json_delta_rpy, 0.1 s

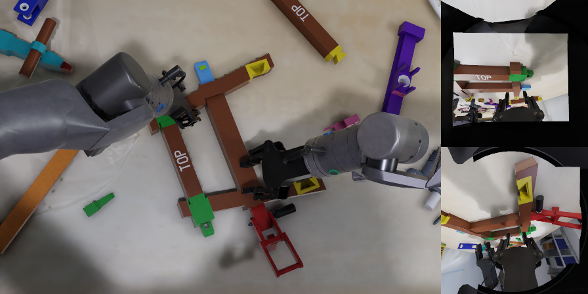R 325 7 66, -6 50 -86, -99 -11 0, 35. L 443 112 67, 27 -42 -87, 84 54 0, 40. Camera 178 198 848, 24 -18 -96, 1 -98 18

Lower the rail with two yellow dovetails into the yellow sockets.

{"right": {"position": {"x": 13.2, "y": -4.1, "z": 0.3}, "rotation": {"roll": 0.2, "pitch": 0.2, "yaw": -2.4}, "grip": 0.49}}
